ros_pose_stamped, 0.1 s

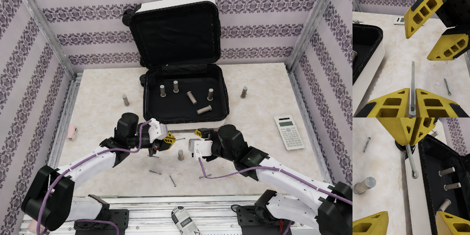R 239 -64 169, 55 67 -49, 72 -10 68, 44. L 239 26 173, 15 -92 -35, -99 -16 1, 3. Camera -174 -15 977, 54 3 -84, -2 -100 -4
right_pose: {position: {x: 0.2391, y: -0.0640, z: 0.1686}, orientation: {x: 0.543, y: 0.670, z: 0.507, w: 0.003}}
right_gripper: {position: 0.0438}
left_pose: {position: {x: 0.2386, y: 0.0264, z: 0.1733}, orientation: {x: 0.628, y: -0.529, z: 0.434, w: 0.371}}
left_gripper: {position: 0.0033}

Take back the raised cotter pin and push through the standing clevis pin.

right_pose: {position: {x: 0.2360, y: -0.0539, z: 0.1701}, orientation: {x: 0.542, y: 0.684, z: 0.466, w: -0.145}}
right_gripper: {position: 0.0446}
left_pose: {position: {x: 0.2385, y: 0.0265, z: 0.1729}, orientation: {x: 0.628, y: -0.529, z: 0.434, w: 0.371}}
left_gripper: {position: 0.0000}
